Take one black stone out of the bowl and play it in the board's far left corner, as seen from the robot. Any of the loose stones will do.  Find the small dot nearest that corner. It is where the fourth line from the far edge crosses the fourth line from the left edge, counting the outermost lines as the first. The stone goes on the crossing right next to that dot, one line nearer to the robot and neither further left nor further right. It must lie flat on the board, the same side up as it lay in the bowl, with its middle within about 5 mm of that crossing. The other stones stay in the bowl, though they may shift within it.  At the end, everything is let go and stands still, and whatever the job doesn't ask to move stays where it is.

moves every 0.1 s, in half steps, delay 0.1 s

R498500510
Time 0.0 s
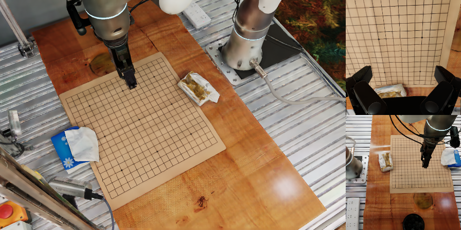C563 R466704387503600502546500411093e553550440

R493502519
R486504549500504500485
R480504572500506500485
R472506604500516500468
R465508623499522502482
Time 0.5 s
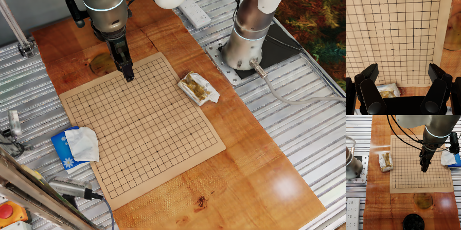C563 R463704397503600501545500411077e554549442

R460512640499528502463
R461514647499534502478
R462516650501536503468
R462516650501536503484
R466520641500530500488
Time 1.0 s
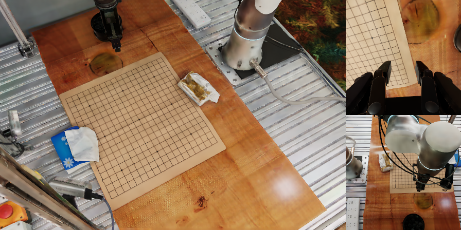C563 R453707428500600500523500403033e553549445

R467522633500526500500
R469520611500518500500
R473518596500512500500
R477514573500508500500
R482512558
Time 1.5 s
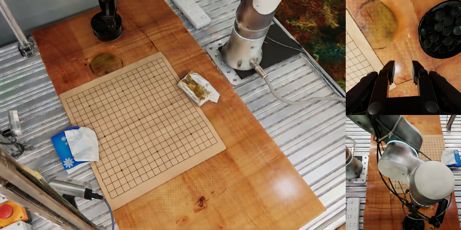C563 R446711454501600500509500400027e546551446

R486508535
R492506523
R493502510
R496500505
hold
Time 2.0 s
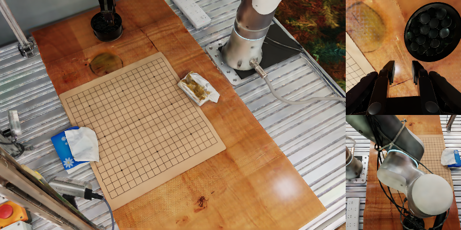C563 R444713460501600500507500400027e542552447

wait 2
R498504510
R495506520
R490516541
R484522559
R482538573
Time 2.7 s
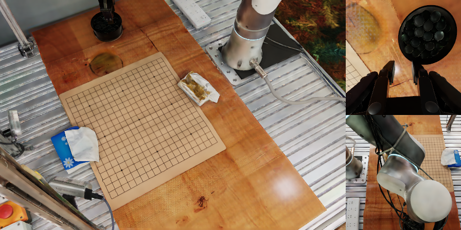C563 R443715465500600500508500400027e539553447

R479548578
R487556562
R493558543
R499548517
R502538505
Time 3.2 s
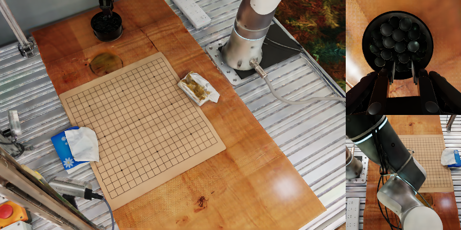C563 R439726479500600500507500400027e528559448

R501526498
R502518496
R502512496
R502508496
R502506496
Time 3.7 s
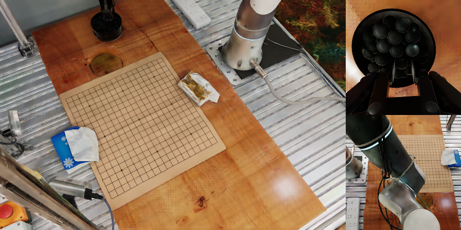C563 R439730479500600500507500400027e523561448

R502504496
R502504496500500500473
R502504496500500500473
R503504497500500500474
R506504496500500500481
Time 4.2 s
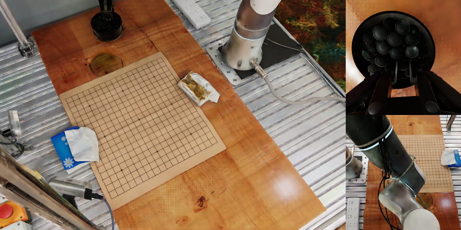C563 R438731479500600500507500400019e523561448

R506504496500500500481
R506504496499500497481
R506504496
R505504498
R505504498
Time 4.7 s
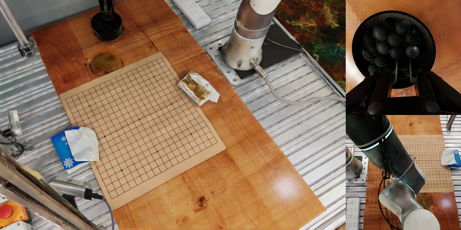C563 R438731479500600500507500400019e523561448

R505504498
R505504498
R505504498
R505504498
R505504498
R505504498
R505494498
R505486498
R504466486
R500450476
R502450439500500504490
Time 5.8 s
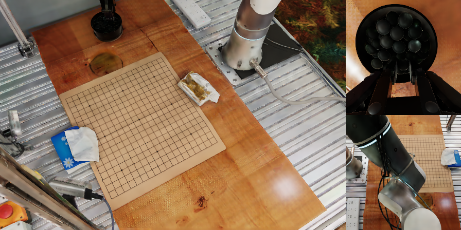C563 R440728478502600500506500400019e526560448

R508458411
R522472376500506500490
R527478356500510500490
R528484343500514500490
R529490342500520500490
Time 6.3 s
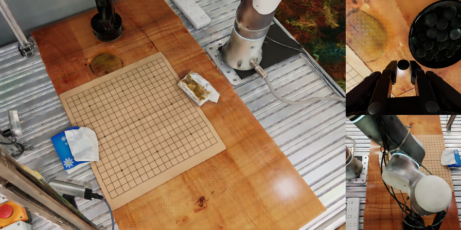C563 R444720454500600500495500400019e536554443

R529494342500524500490
R529498342500528500490
R529500342499532502490
R527502341499534502490
R530506340500534500490
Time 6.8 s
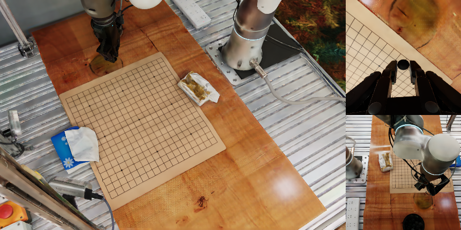C563 R450720417500600500463500407019e541553435

R528508339500534500490
R526510338500532500490
R525512340500532500490
R525516340499530502490
R525518340499528502490
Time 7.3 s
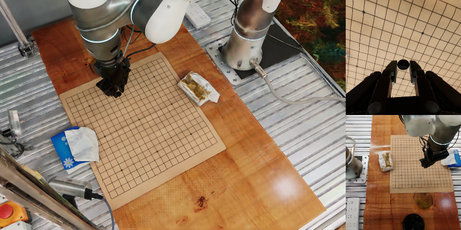C563 R457722381501600500432501427019e540556423

R527522341500522500490
R525524340500518500490
R523528345499512502490
R522532352499506502490
R520536375
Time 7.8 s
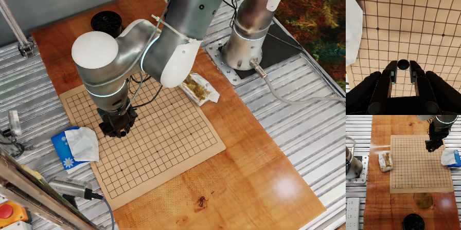C563 R463728349500600500418500442019e537562406

R516536393
R512534422
R508534440
R504524462
R502516477
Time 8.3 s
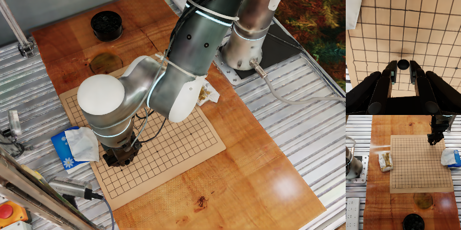C563 R466737326500600501418500443019e535571392

R501506487
R500500491
R501496494
R499496493
R501496494
R501496494
R500498496
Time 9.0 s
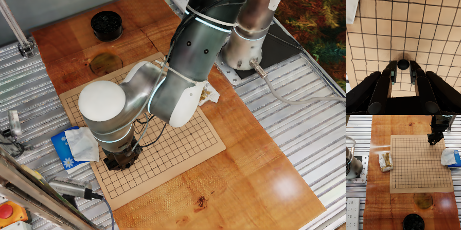C563 R467739325500600500418500443019e534573390

hold
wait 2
R499504497
R501508498
R500512500
R501512503
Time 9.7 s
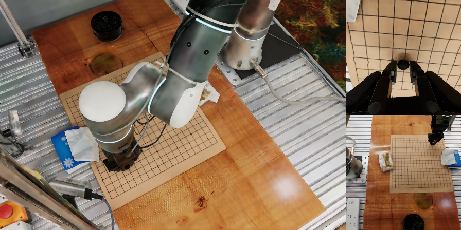C563 R466739324500600500418500443019e534573390

R501508503
R502504501
hold
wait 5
R500500500500500500540
R500500500500500500540
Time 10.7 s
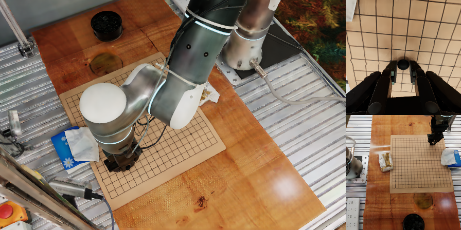C563 R467740324500600500418500443019e534574389

R500500500500500500540
R499498502500500500540
R500488500500500500540
R500478500500500500538
R498456499500500500526
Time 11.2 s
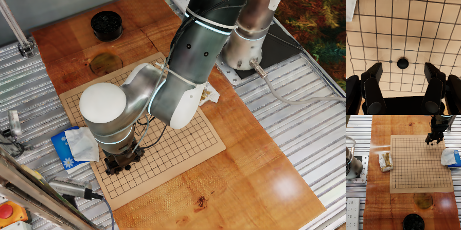C563 R467740324500600500418500443073e534573390

R496440498500500500514
R494422495
R490414493
R490422493
R490432493
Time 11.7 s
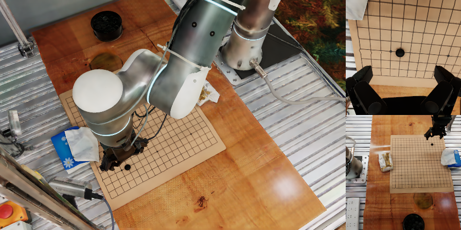C563 R468726324501600501418501442092e538568396

R493456497
R493470497
R493486501
R495492502
R495494502
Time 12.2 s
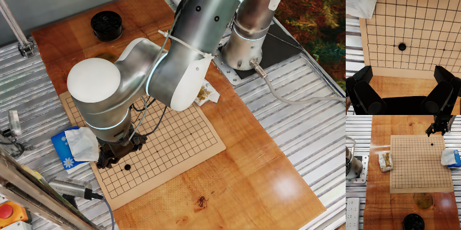C563 R468719324501600500418501443092e540565399

R495496502
R495496502
R495496502
R497496503
R497498501
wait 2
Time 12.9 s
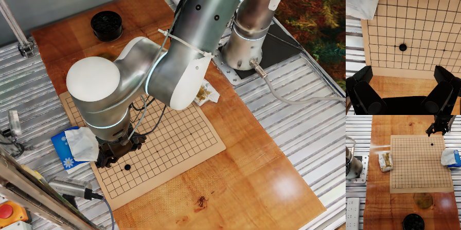C563 R467718324500600500418500443092e540564400

hold
hold
hold
hold
hold
